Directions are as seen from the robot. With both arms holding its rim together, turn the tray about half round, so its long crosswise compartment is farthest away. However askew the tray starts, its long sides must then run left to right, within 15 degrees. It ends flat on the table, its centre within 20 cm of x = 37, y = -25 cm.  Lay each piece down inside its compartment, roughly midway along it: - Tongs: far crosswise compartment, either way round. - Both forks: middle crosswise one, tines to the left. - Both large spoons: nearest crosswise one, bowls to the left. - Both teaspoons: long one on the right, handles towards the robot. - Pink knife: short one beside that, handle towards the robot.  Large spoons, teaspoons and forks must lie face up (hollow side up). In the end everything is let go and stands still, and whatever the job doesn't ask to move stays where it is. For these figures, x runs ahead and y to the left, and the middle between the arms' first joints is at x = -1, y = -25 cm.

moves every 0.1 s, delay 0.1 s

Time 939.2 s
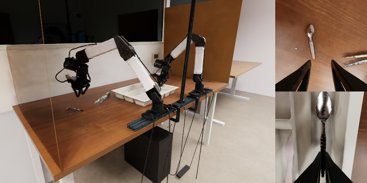C518 R546602580477596518567502574009 L409585483480597512538496592042

R502508501501502497492 L484497492497498505500
R501507501501502498492 L487496494498498504500
R501506501 L489496494498498503500
R501506501 L489496495498498503500
R502506500 L489496495498498503500
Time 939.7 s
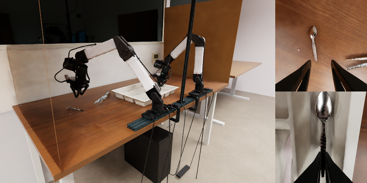C518 R546603580478596519567501574009 L408585482478597510538499592042

R501504500 L490496496499498503500
L493497496
L495498497
L497499498
hold
